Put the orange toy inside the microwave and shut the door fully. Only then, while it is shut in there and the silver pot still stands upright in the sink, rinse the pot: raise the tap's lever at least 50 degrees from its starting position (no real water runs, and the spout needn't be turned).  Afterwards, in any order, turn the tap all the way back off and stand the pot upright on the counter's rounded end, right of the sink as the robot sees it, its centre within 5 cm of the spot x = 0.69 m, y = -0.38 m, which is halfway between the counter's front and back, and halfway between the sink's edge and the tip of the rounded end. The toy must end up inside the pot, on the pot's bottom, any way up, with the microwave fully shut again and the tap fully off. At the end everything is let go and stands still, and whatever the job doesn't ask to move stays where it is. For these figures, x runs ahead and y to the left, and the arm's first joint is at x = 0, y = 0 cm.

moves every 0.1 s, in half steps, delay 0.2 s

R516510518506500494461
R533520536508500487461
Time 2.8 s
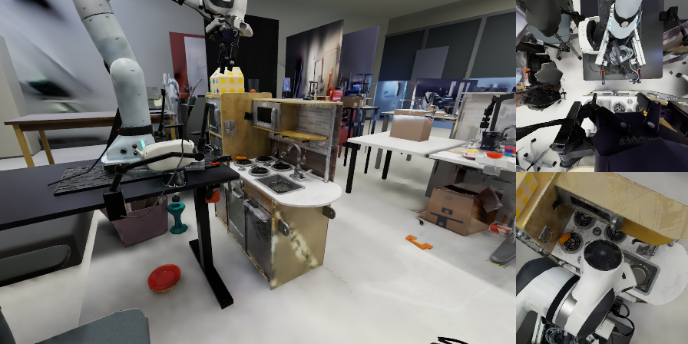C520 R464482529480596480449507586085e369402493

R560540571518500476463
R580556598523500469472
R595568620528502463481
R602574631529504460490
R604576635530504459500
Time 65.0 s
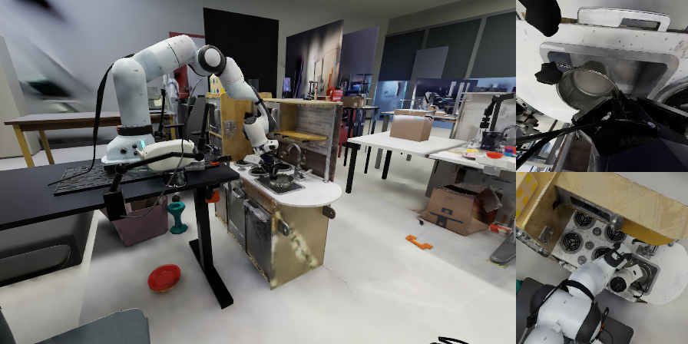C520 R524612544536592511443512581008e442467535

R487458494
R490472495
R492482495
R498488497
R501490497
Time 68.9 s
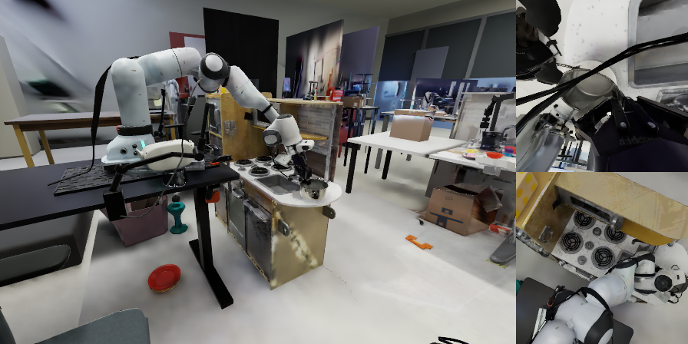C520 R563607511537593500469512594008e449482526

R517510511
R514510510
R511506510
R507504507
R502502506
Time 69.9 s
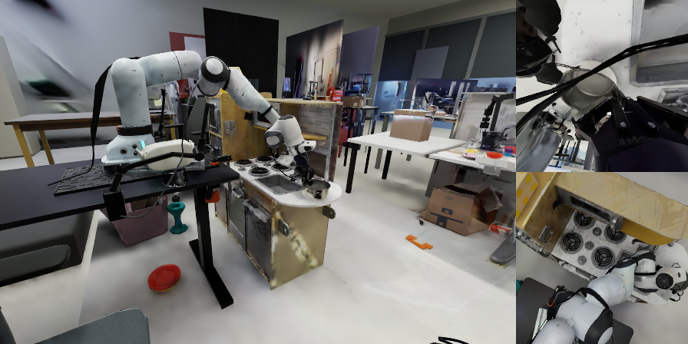C520 R566608512538593501467513593008e449485526

R496502501
R496502501
R496502501
R496502501
R496502501
R496502501
R496502501
R496502501
R496500501501500502533
R494500502499500503533
R494498499499500503533
R501490497499500498530
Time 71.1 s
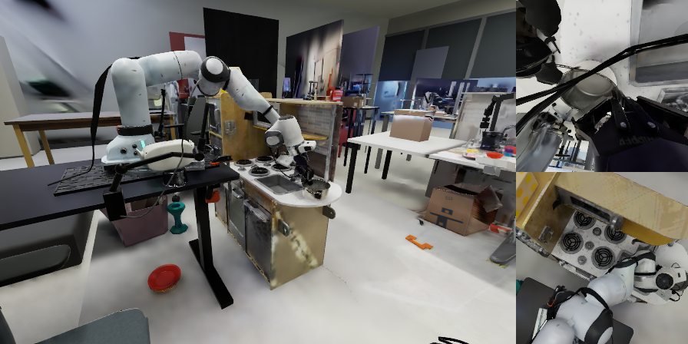C520 R565608512537593501467512594010e449485526

R499466496498500497521
R496446493498500497512
R476414492
R457386490
R436378489
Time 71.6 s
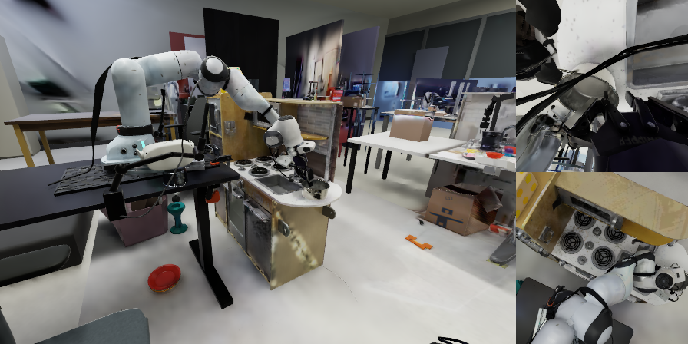C520 R564608513536593502468511594041e448483527

R416382488
R414402489
R418420491
R433438496
R449448495
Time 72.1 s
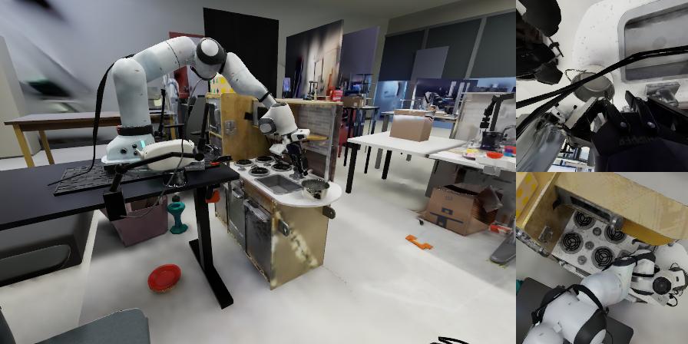C520 R555594511537593501469511594041e445466530

R465458497496496498500
R476462496498496497500
R487466499497494495500
R493470497497494495500
R497472499497494495500
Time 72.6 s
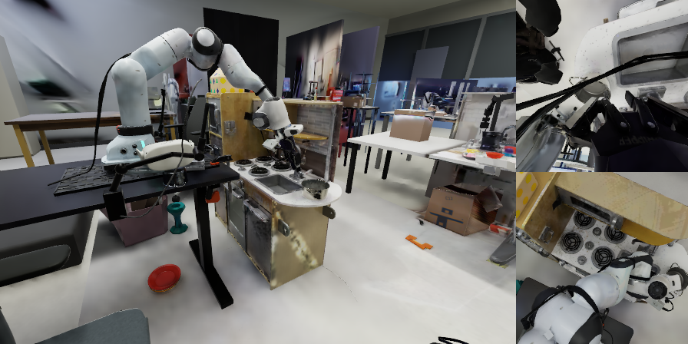C520 R548589511535594501469510595041e442457531

R500472500497496495500
R500474500497496495500
R502474499497496495500
R500476500497496495500
R500482500
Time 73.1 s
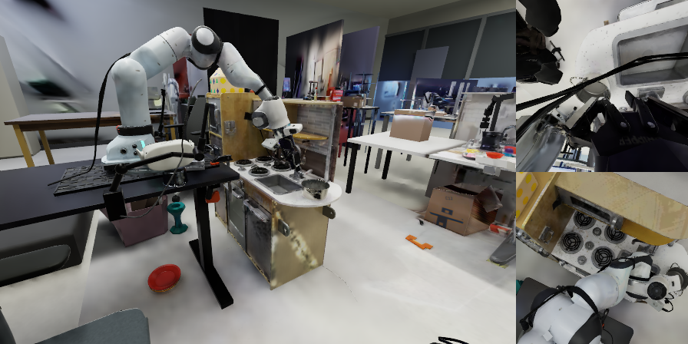C520 R547588511535594501469511594041e441456531

R500490500
hold
R501504497
R502506496
R502506496
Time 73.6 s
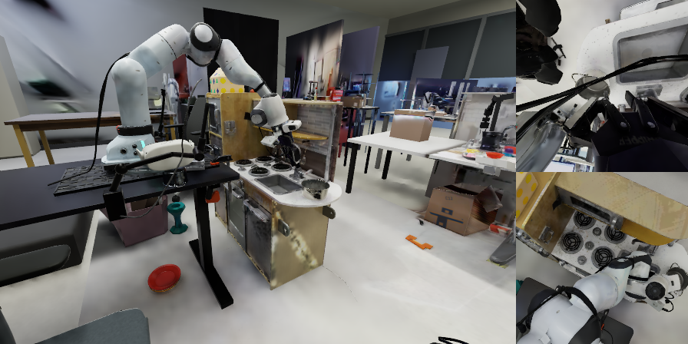C520 R547585511537593501467512594041e440453530

R505504497
R505502497
R504502499
R506502501
R506502501
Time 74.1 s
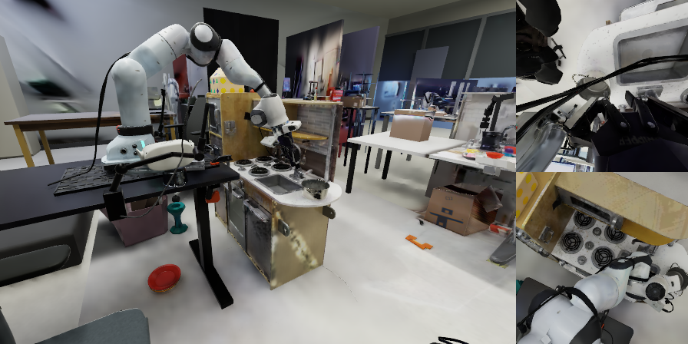C520 R547585511537593501468512594041e440453530

R506502501
R506502501
R506502501
R506502501
R503502501
R503504501
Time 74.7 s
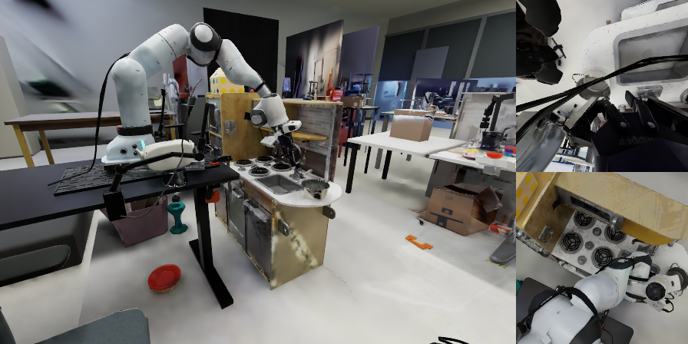C520 R547585511537593501467513594041e440453530

R502504499
R502504499
R499502503e501500497
R498492516503500501500e498490497
R497476535507500503500e491474494
R493456559509502503500e482456490
R485434584514502503500e471434485
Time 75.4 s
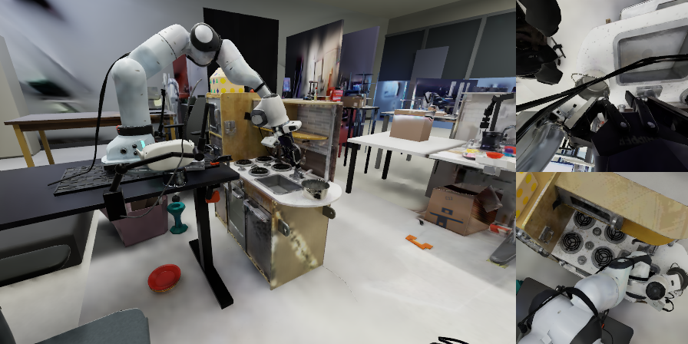C520 R547586512537593501466512593041e440453530

R475410605517500504500e461412480
R460390619518500505500e449394473
R444374627519498507500e436380468
R429360632518498505500e426374463
R414352635518496505500e415370457
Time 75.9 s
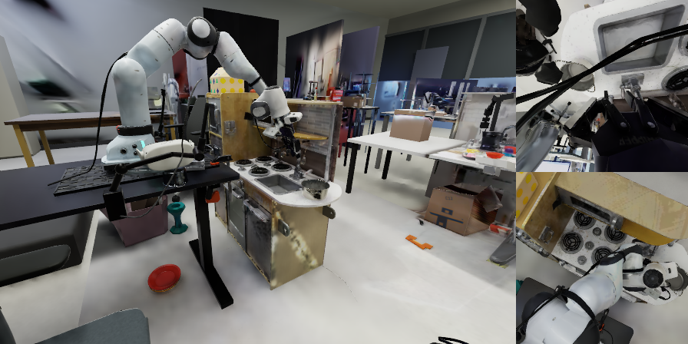C520 R549575529536593507465506593041e437446528

R401346634515494505500e407372453
R390344629511492502500e400378448
R379346619510490501500e393384446
R373354606508490497500e390394445
R370364590505490497500e389404443
